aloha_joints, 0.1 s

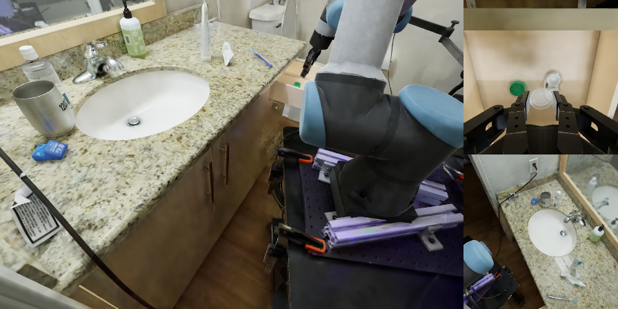R joints -278 -61 111 -141 -80 105, 97 -584 -46, 17 -5 -98, 39 92 2, 29. Camera 297 349 372, 7 -69 -72, -99 -13 4
[-4.851, -1.069, 1.936, -2.468, -1.397, 1.839, 0.34]

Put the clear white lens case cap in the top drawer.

[-4.893, -0.930, 1.875, -2.550, -1.395, 1.797, 0.17]
